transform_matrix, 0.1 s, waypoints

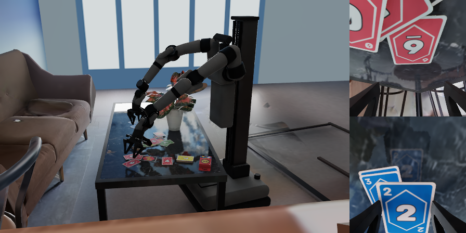R 472 -259 56, 4 -9 -100, 91 41 0, 53. L 615 186 56, 48 24 -85, -43 90 1, 68. Camera 924 1693 820, -33 -88 -34, -94 35 0
right matrix: -0.408 0.912 0.040 0.472 0.908 0.410 -0.087 -0.259 -0.096 0.001 -0.995 0.056; gripper: 0.053
left matrix: -0.768 -0.429 0.476 0.615 -0.358 0.903 0.236 0.186 -0.531 0.011 -0.847 0.056; gripper: 0.068

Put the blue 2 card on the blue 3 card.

right matrix: -0.481 0.876 0.027 0.471 0.872 0.482 -0.083 -0.263 -0.086 -0.016 -0.996 0.053; gripper: 0.050
left matrix: -0.771 -0.425 0.474 0.615 -0.355 0.905 0.234 0.186 -0.529 0.012 -0.849 0.056
